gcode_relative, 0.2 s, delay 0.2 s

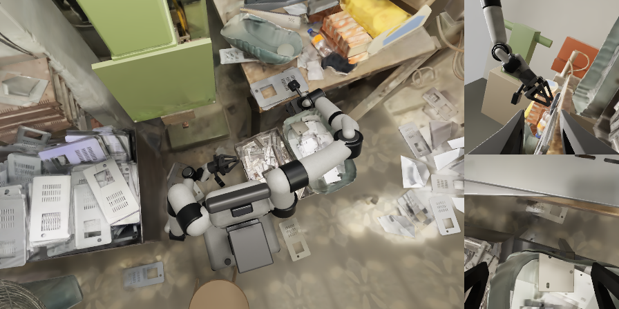R 414 -405 60, 32 12 -94, 29 -96 -3, 88. L 229 -59 51, -2 -95 32, -37 -29 -88, 30. Camera -88 42 1302, 27 -7 -96, -26 -97 0

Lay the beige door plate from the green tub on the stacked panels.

T1 G91 G1 X-13.0 Y-9.5 Z-8.9 A-0.1 B-0.1 C-0.1 S89.6
T2 G91 G1 X0.0 Y0.0 Z0.0 A0.0 B0.0 C0.0 S30.4
